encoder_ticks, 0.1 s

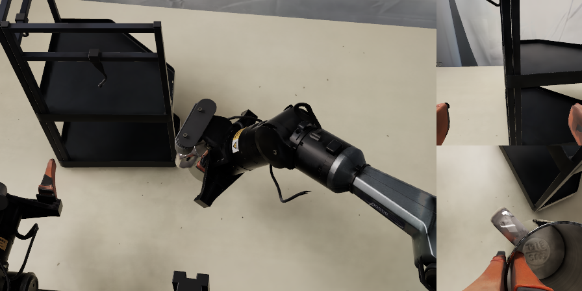R joints 52 84 -63 13 42 -26, 215 11 195, 25 49 -83, 93 -36 6, 6. L joints 3 -1 -1 1 14 0, 181 306 203, 99 3 -11, 2 -100 -7, 99. Camera -214 -48 944, 53 5 -85, 9 -100 0
2635,3000,1328,2191,2521,1749,6,2082,2035,2042,2063,2213,2049,99

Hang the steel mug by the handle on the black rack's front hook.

2711,2936,1407,2144,2349,2031,0,2082,2035,2042,2063,2213,2049,99
